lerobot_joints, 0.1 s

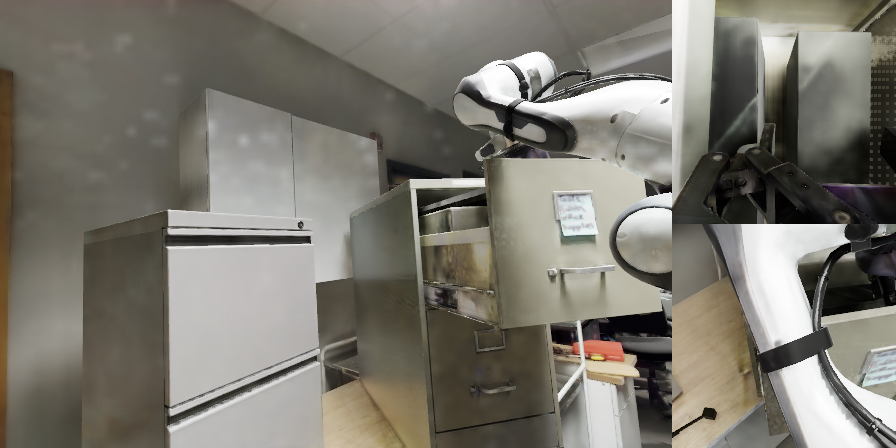R joints 5 -6 -30 -55 -31 48 -104, 245 -290 640, -22 -25 -94, -84 54 5, 79. Camera 56 522 591, 73 -68 8, -68 -73 -5
{"j1.pos": 4.7, "j2.pos": -6.4, "j3.pos": -30.2, "j4.pos": -54.5, "j5.pos": -30.9, "j6.pos": 47.5, "j7.pos": -103.5, "grip.pos": 90}

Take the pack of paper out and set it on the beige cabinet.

{"j1.pos": 1.1, "j2.pos": -0.9, "j3.pos": -35.0, "j4.pos": -50.5, "j5.pos": -23.1, "j6.pos": 41.6, "j7.pos": -106.5, "grip.pos": 91}
